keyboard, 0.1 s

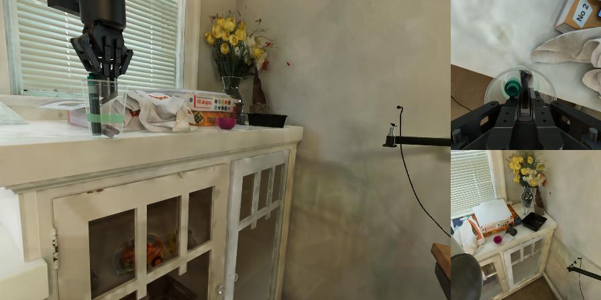R -228 -20 497, 1 100 6, 32 -6 95, 10. Camera 466, 1 17 98, 100 -6 0

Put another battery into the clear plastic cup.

> z15
